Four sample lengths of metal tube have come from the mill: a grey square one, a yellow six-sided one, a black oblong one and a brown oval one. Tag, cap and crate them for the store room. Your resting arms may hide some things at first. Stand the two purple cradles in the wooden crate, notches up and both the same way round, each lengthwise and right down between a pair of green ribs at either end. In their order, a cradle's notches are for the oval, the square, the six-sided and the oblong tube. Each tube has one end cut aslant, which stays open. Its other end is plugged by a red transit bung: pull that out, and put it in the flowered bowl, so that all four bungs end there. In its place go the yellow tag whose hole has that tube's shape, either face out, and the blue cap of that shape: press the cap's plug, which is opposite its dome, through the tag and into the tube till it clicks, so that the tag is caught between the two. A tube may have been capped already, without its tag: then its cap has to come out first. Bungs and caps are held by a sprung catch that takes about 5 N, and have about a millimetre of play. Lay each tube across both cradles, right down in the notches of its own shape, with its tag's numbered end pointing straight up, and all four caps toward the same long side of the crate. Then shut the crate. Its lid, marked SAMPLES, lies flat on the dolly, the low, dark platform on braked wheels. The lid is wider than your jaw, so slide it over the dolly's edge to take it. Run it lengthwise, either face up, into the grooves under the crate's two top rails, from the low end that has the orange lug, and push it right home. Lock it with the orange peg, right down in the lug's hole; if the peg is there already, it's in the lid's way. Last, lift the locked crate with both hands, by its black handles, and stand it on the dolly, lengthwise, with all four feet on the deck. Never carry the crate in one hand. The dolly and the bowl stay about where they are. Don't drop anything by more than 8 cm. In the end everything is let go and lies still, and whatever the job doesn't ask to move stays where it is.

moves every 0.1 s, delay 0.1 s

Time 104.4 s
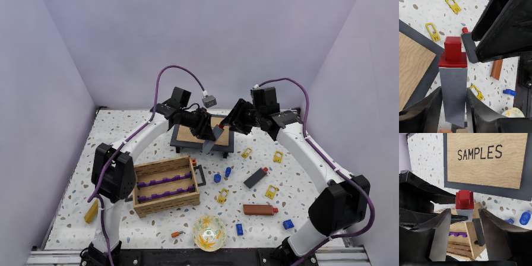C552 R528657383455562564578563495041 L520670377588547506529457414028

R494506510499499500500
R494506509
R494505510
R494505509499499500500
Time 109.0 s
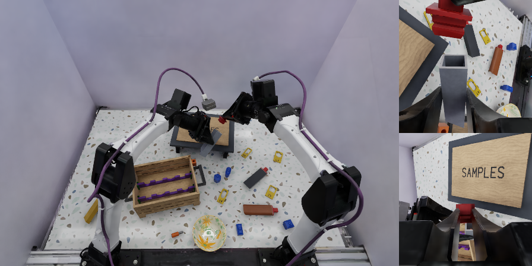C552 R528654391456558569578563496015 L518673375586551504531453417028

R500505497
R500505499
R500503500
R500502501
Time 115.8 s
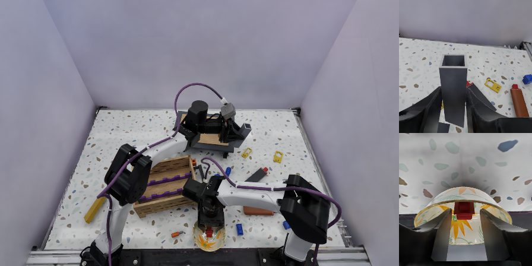C552 R514714302501600500600499499039 L547663376600509504505494400028

R529466509501507495500
R538455523506514499507
R545449536511519503507
R559455540516525504505
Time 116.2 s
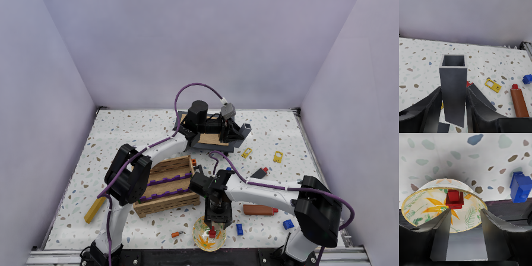C552 R522705305503600500600497491043 L547663376600509504505494400028

R572464538517529503500
R588480524516533499500
R594491515515536497500
R595501501516538495500
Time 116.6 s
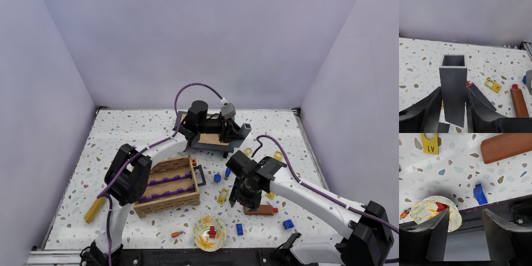C552 R543693316499599517591507460045 L547663376600509504505494400028

R593507492516539494500
R584514482516540494500
R576520477515541494500
R559523477512536494500
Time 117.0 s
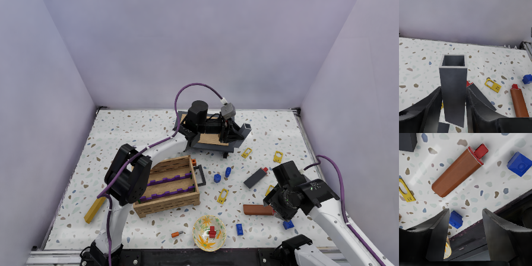C552 R572694313512594532566517427045 L547663376600509504505494400028

R536517486507523495500
R517510495502511496500
R506504502500503497500
R505502503501502498500
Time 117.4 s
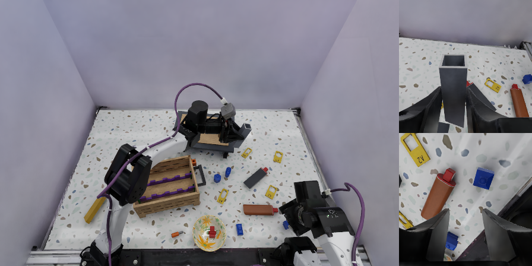C552 R582698308522591536548522415045 L547663376600509504505494400028

R504502503
R504502503
R503502504
R503501504
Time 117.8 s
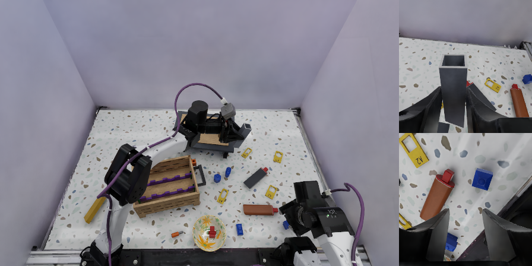C552 R583699308523591535547521415045 L547663376599509504505494400028

R502500504
R501500503
R500500502
hold
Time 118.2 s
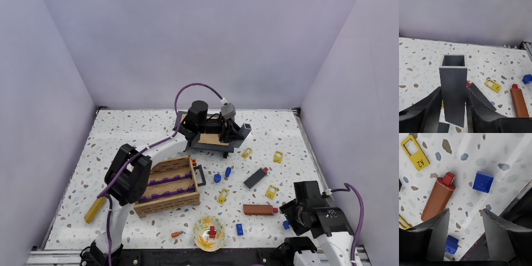C552 R583699308524590536547522414045 L547663376599509504505494400028

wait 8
R501502499498501500500
R502504499496502500500
R506508498492504500500
R508510497490506500500
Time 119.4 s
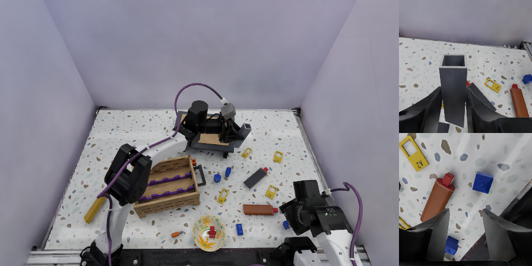C552 R584700308525591534546520413045 L547663376599509504505494400028

R508508498492505500500
R505507498493503500500
R504506498494502501500
R504507497494502501500
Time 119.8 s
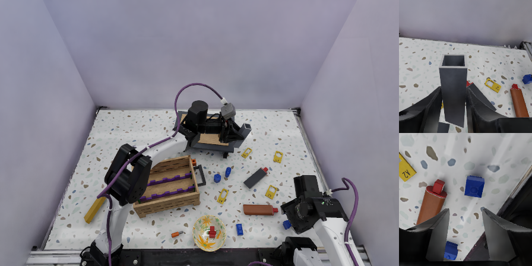C552 R586703308527594523539511409045 L547663376599509504505494400028

R505507496493503501500
R502505497495501501500
R502504497495500501500
R502504497495500501500
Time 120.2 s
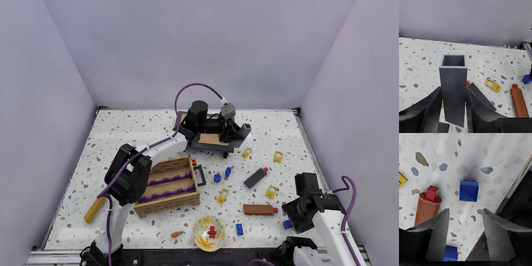C552 R588705307528595515534505406045 L547663376599509504505494400028

R501503497497500501500
R500501498
hold
hold
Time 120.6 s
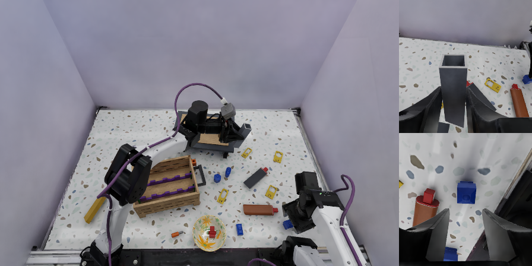C552 R589706306528595511532502405045 L547663376599509504505494400028

R499499499
R499499499
R499499499
R498500499
R498500499
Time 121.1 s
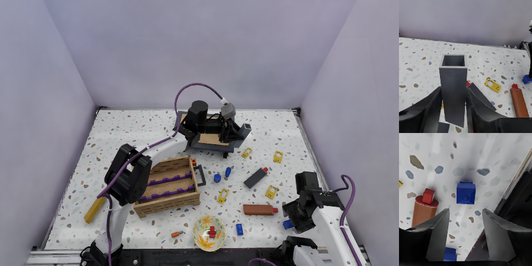C552 R589706306528595511534501406045 L547663376599509504505494400028

R498500499
R498500499
hold
hold
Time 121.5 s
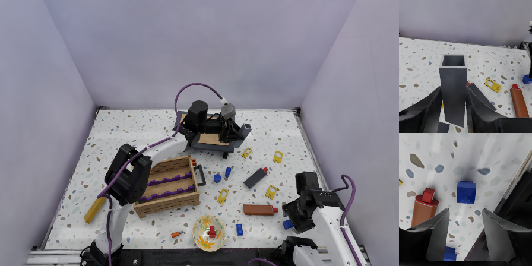C552 R589706306527596512534502406045 L547663376599509504505494400028

hold
hold
hold
hold
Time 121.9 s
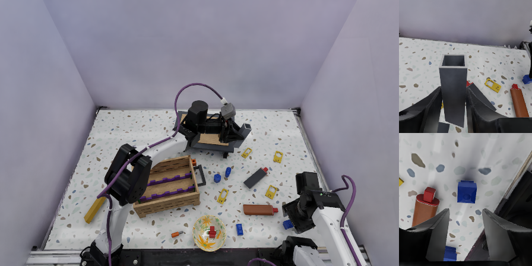C552 R588706306527596512534502406045 L547663376599509504505494400028

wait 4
R501502502501501499500
R502505503501502499500
R505510506503504499500
R507514509504505498500
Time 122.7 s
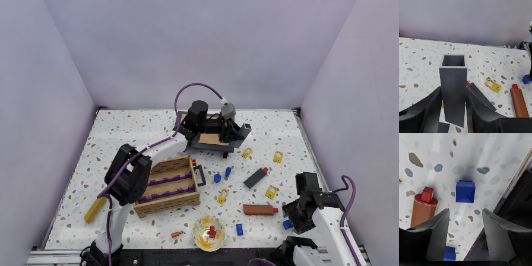C552 R588706306527596511534502406045 L547663376599509504505494400028

R507512510505505498500
R506511510505505498500
R506509508504505498500
R506509505503504498500
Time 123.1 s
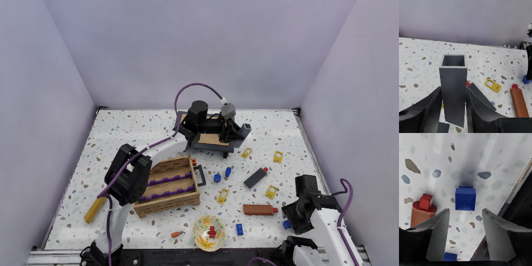C552 R589710306527595512531503405045 L547663376599509504505494400028

R506509504502504498500
R506507504502504498500
R506507503501504498500
R505507502501504498500
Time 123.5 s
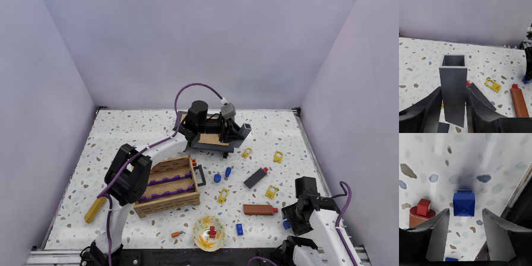C552 R590713306528595511529503404045 L547663376599509504505494400028

R505506502501503498500
R505504503
R505501504
R504501505
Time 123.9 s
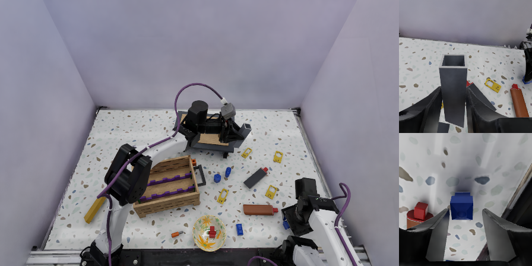C552 R590714305528596510527503404045 L547663376599509504505494400028

R504501504
R504501504
R504501503
R503500502
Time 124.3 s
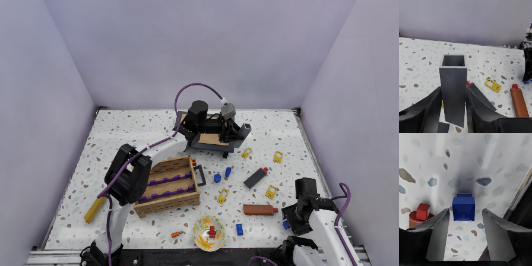C552 R590714306528595511526504404045 L547663376599509504505494400028

R502500501
hold
hold
hold
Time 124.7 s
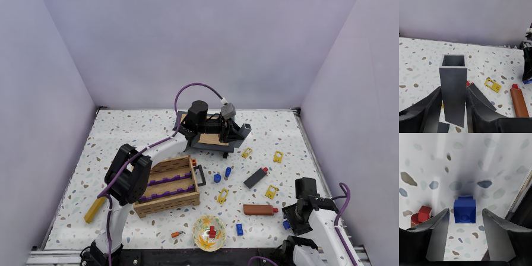C552 R591714307530595511525504403045 L547663376599509504505494400028

hold
R500500499499500501460
R500500499499500501460
R500500500500499501468
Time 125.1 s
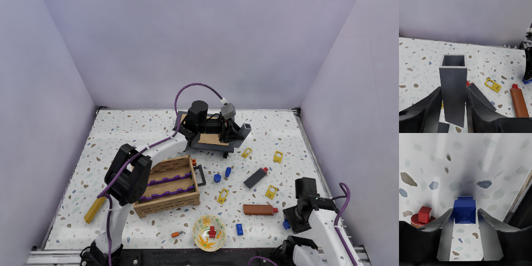C552 R591714307530595511525504403030 L547663376599509504505494400028

R499500500500499500473
R499500500500499500473
R499500500500499500473
R500497498
R499494497499499500490
R499487500499497500490
R499480504499495500490
R498469517501486501490
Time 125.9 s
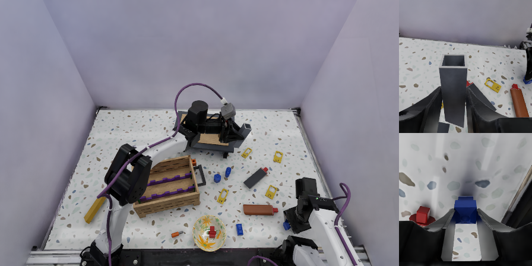C552 R591714306529595510525503403027 L547663376599509504505494400028

R496462528501476501490
R494462557507464499490
R491464582513454497490
R488475599517453496490
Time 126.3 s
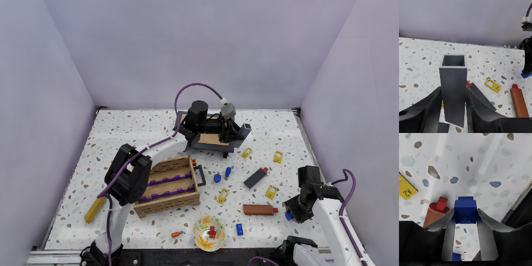C552 R591705315528594517543504410027 L547663376599509504505494400028

R487481608520455496490
R484497588514463497490
R483506568509471499490
R485511542503480500490
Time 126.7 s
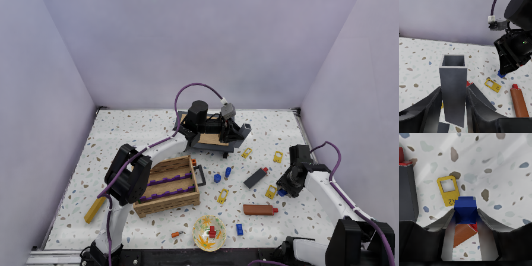C552 R588706339521593531573506432027 L547663376599509504505494400028

R487512526499486502490
R490505518500491502490
R492500515502493502490
R492494515504494502490
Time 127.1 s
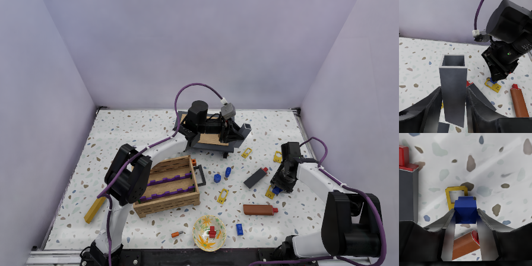C552 R586713342518595527580501440027 L547663376599509504505494400028

R493491515505495502490
R493491514505496502490
R493491514505496503490
R493491514505496503490
R493491514505496502490
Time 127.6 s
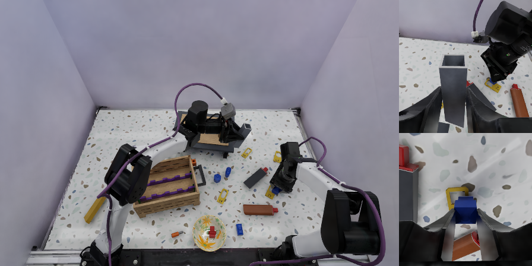C552 R586713343518595527581501441027 L547663376599509504505494400028

R494491513504496502490
R496494509503497501490
R498497505
hold
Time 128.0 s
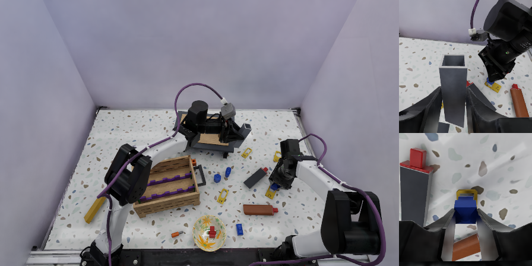C552 R585711346515594531582505444027 L547663376599509504505494400028

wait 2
R501501499
R501502499
R501504498498501500490
R501506497
R501508497497501500490
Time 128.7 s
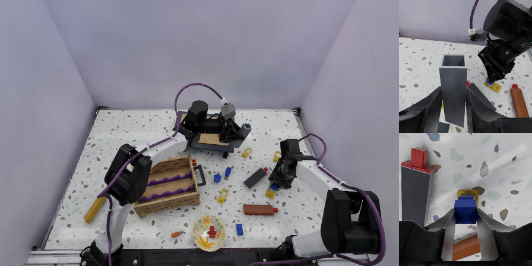C552 R584711346515594531583505444027 L547663376599509504505494400028

R501508497496501500490
R501508497496501500490
R501507498496501500490
R501504499
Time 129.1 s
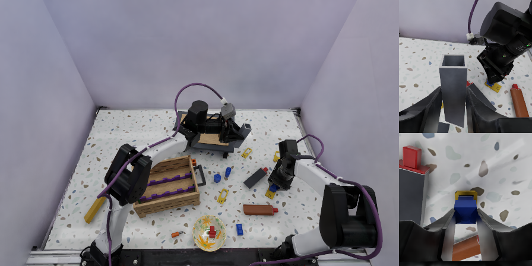C552 R584714346515595527583503444027 L547663376599509504505494400028

R501502500
R501502498
R501502498
R501502498
R501502498
R501502498
R501501498
R501502498
R501502498
R501502498
R501502498
R501501498
R501501498
R501501498
R501502498
R501501498
R500501499
R500501499
R500501498499500500521
R501501499499500500521
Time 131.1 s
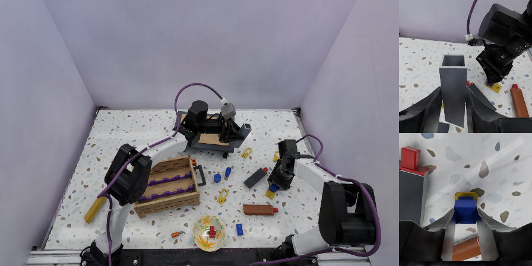C552 R584714346515595526583502444028 L547663376599509504505494400028

R501501499499500500520
hold
R500498500
R500498500
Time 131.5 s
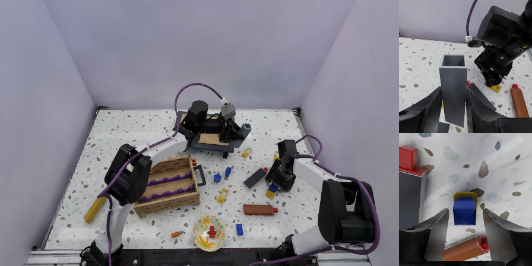C552 R584715345515596524583502444047 L547663376599509504505494400028

R500498500
R500500500
R499502500499500500500
R499506499497500500500
R500508499496500500500
R500511499495500500500
R500510500495500500500
R500509502496500500500
R501504504
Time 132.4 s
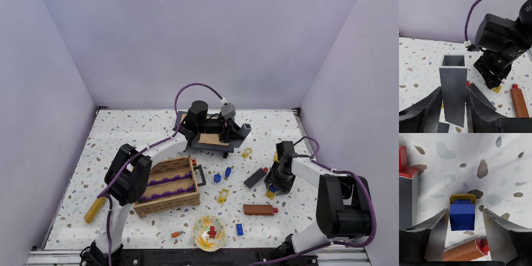C552 R584719344515597519583499444047 L547663376599509504505494400028

R501503505
R501503504
R500503504
R500503504
R500503504
R501503504
R501503504
R500503504
R500503504
R500503503
R501503503499500500460
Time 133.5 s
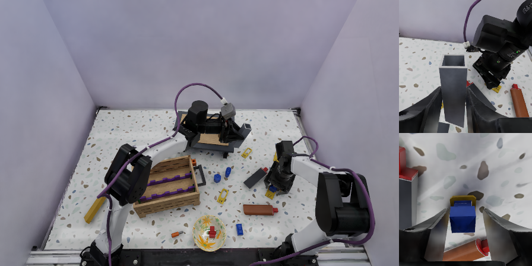C552 R584719344515597518583498444047 L547663376599509504505494400028

R501503503499500500460
R501503503499500500465
R500503502499500500468
R500503502499500500468
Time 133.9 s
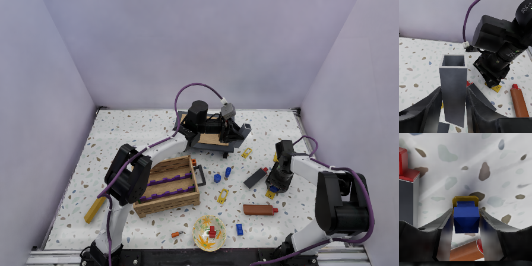C552 R584719345514597518583498444033 L547663376599509504505494400028

R500503502499500500468
R501501500
R500499499
R500495496498499499490
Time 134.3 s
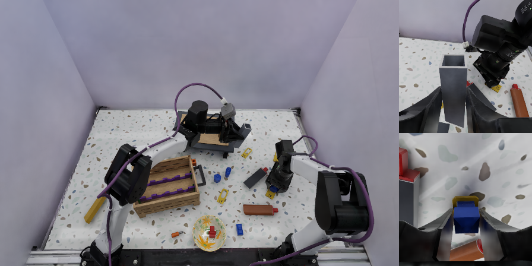C552 R584719345514597518583498444033 L547663376599509504505494400028

R500491494
R501482491497501500490 L506500502503498499490
R502473489496503500490 L513501505505496498490
R504457481495512502490 L529501507510491495490
R504445474495520504490 L544502507515488492490
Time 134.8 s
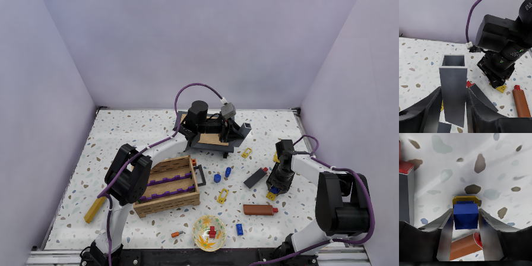C552 R584716342514598514582496443033 L548663377599508507508495400028

R507432470497533506490 L562503499518486488490
R508423469498542508490 L571502492520484485490
R512417481505544508490 L572504481518484483490
R516415492511543507490 L569504473517484482490
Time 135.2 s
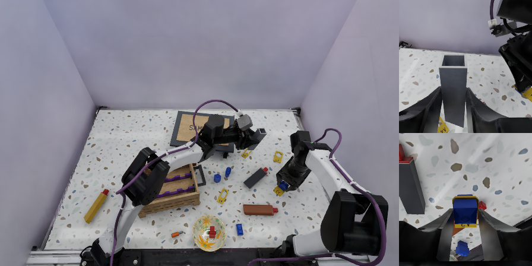C552 R589697339515598512562500421033 L566670375599501517517506402028

R517427499512535505490 L562510461513488484490
R517438504512528504490 L558515452510491485490
R512461505507518504490 L548518450507495488490
R509476506504511503490 L540519451505498491490
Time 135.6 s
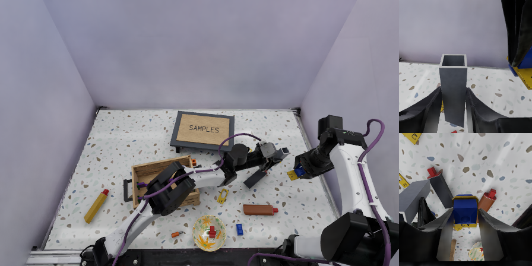C552 R596674341518596522531515406033 L587681359597490523524513404028

R503492503500506504490 L527513462504499494490
R500500502498503504490 L518506472503500495490
R498501500498501503490 L509494488503499495490
R497498500 L505487497504498494490
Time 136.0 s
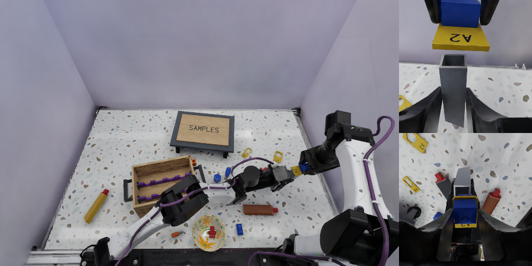C552 R599672342518596520524516404033 L597692345597490520522513403028

R497496501 L503485501504498495490
R497495501 L502487500503498495490
R497495501 L502490499503499496490
R498495501 L502491499503499496490
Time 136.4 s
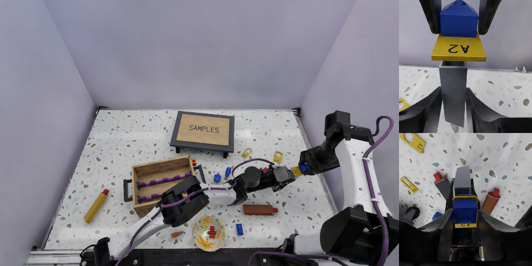C552 R598672342518596519524515404033 L597690346597487521523514404028

R498496501 L502493498502500497490
R498498500 L502495498
R498499500 L501497497
L501499497
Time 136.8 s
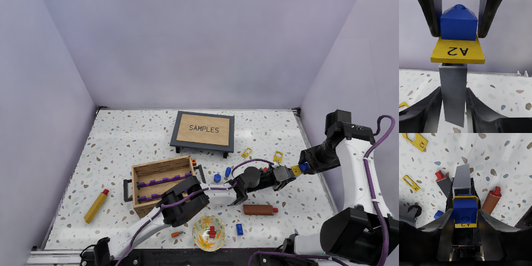C552 R598671343517596520524516404033 L597688346596484522524515404028

L501501497
L501501498
hold
hold
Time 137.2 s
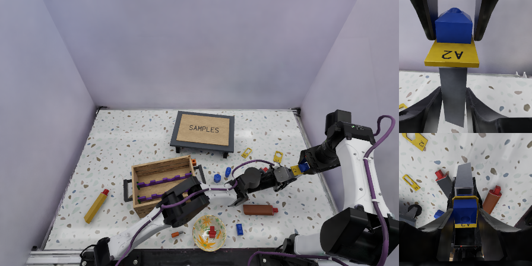C552 R598671342516597520524516404033 L598688345596484521524515404028

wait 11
R501501500
R501501501
R501503501499500501490
R501505502498500501490
R501508503496500501490
R500510503495500501490
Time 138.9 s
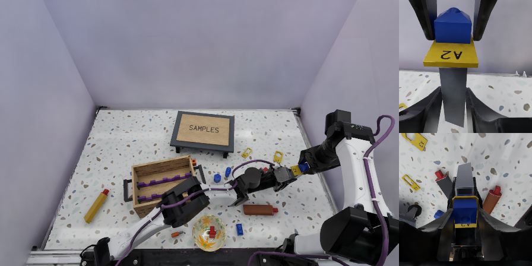C552 R598672343516597519524515404033 L598688345596484521523515404028

R500510502496500501490
R499509501496500501490
R500507500497500501490
R500507500497500501490
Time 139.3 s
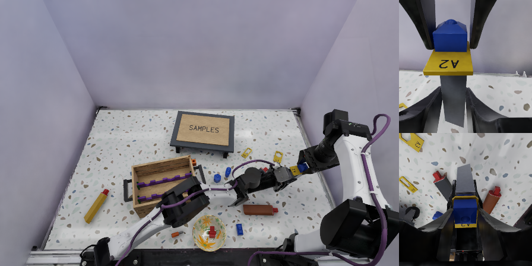C552 R598674344515598516523512404033 L598688345596484521523515404028

R499505499
R499503499
R499503499
R499503499
